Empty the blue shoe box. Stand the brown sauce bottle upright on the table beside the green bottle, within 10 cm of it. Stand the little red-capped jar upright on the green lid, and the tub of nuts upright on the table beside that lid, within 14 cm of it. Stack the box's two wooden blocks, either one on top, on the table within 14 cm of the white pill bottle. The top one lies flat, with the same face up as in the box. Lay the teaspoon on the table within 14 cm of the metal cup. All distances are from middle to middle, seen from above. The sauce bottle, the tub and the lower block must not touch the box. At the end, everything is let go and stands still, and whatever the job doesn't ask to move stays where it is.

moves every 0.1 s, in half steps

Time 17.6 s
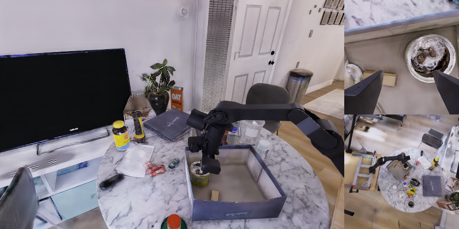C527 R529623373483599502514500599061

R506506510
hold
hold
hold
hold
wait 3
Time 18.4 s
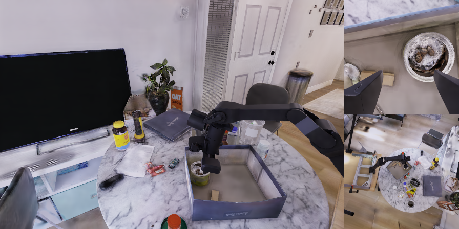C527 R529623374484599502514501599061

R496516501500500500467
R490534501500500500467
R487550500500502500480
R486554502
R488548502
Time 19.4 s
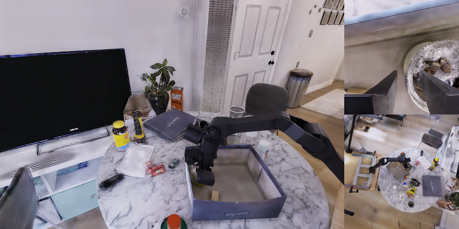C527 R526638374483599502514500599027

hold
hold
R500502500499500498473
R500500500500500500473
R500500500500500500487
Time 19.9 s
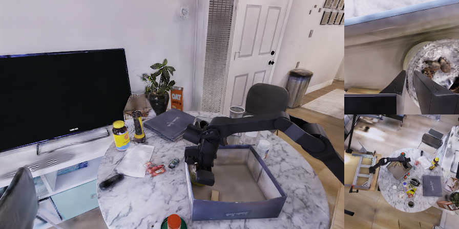C527 R526638374484599502514500599008

R502502499500500500493
R500500500500500500493
R500500500500500500493
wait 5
R503478497
R506454492
R520422470503494497494
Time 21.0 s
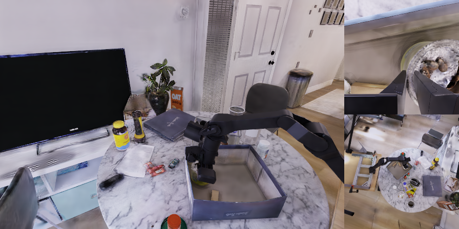C527 R528633373485599502514500599007

R534406450505492493494
R536402425505486493494
R536406412504484492494
R523414397503482495494
R511420389505480496494
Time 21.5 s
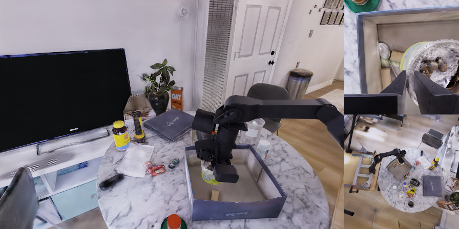C527 R534612355490599503502497600007

R495432382504478499494
R487442378503478500494
R474462373503476503494
R467476371502474506494
R467508386502474506494
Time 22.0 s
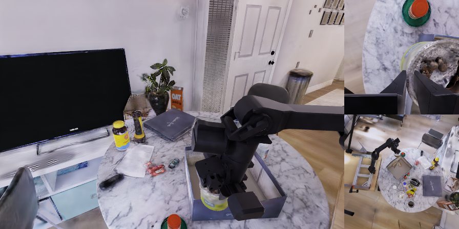C527 R529600321488599503479494598007

R469534401504474507494
R476576431504478507494
R482604447502480509494
R488616471501486507494
R491610484501490504494
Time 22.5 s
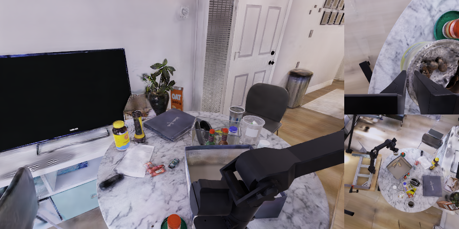C527 R525623307483598503464491593007

R495584497
R496564498
R496530501
R497508500
hold
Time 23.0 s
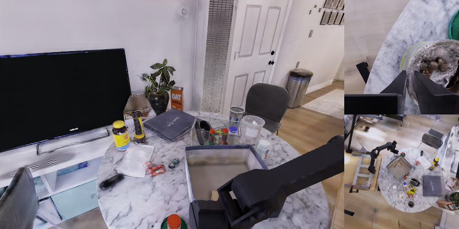C527 R525634307483598503463491592007

R497494500
R497496500
R497494500
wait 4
R500512500
R500524500
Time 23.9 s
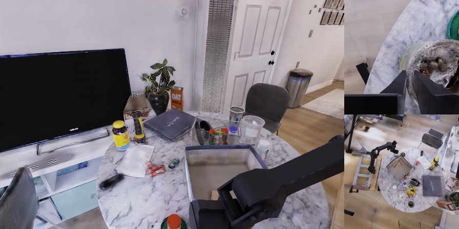C527 R525634307482598502463491592007

R500528500
R500526500
R500518500
R500512500
R500506500
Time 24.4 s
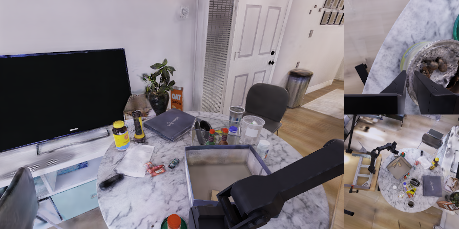C527 R525638307481598503463491592007

R501506502
R503504500
R503504500
R503506500
R501506502
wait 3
R502502499500500500538
R500500500500500500538
R506482500500500500532
R507456496501498502510
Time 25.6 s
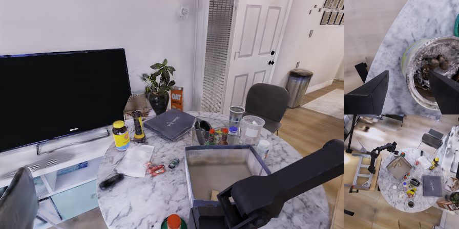C527 R526638307482598503463491592046

R513430510498494501500
R516416523498488501500
R523414559497474500500
R525420586496462501500
R528436607494454502500
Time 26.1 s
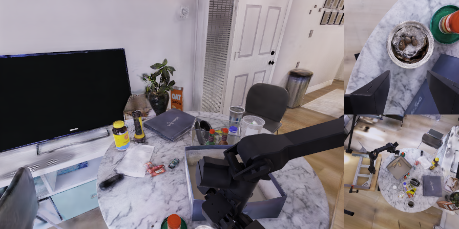C527 R530619320483598495445494583044

R527448613495450504500
R527472616495448507500
R528490620495448507500
R527528613494448508500
R525552604495450509500
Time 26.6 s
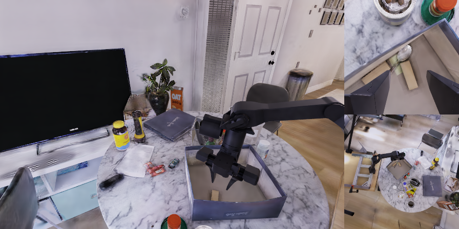C527 R537617348483596479415496552044

R521574584495454509500
R519576573498460510500
R514568554498470510500
R511554541498476507500
R504526520498488504500
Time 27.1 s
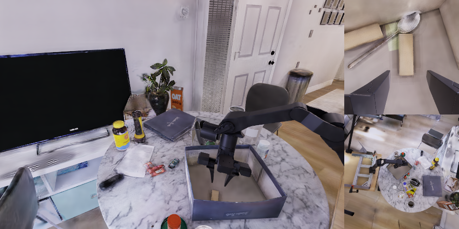C527 R541634362483594470404492527044

R501506507
hold
R498496501
R498496501
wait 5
R496516495
R491532489
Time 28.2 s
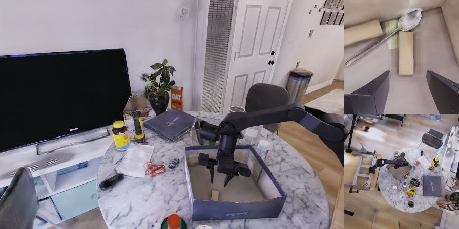C527 R541635362483594470404491526044

R487548485
R486554483
R490548485
R493540485
R494528490
